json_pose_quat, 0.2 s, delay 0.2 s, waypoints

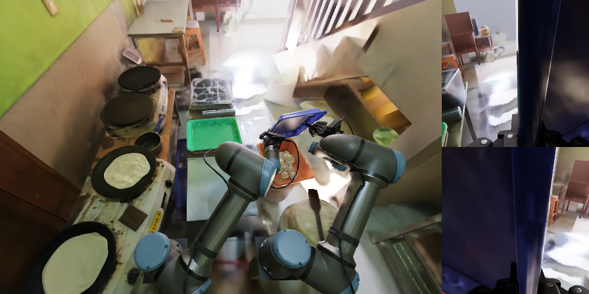R 706 -552 213, 79 59 -18, 61 -78 16, 17. L 652 -309 210, 96 -20 -18, -22 -96 -15, 18. Camera -122 0 1053, 62 -1 -79, -2 -100 -1
{"right": {"position": [0.706, -0.552, 0.213], "rotation": [0.153, -0.707, -0.298, -0.623], "gripper": 0.017}, "left": {"position": [0.652, -0.309, 0.210], "rotation": [0.015, 0.755, -0.135, 0.642], "gripper": 0.018}}

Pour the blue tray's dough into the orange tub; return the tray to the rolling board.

{"right": {"position": [0.702, -0.553, 0.213], "gripper": 0.000}, "left": {"position": [0.648, -0.310, 0.209], "rotation": [0.015, 0.755, -0.136, 0.641], "gripper": 0.000}}
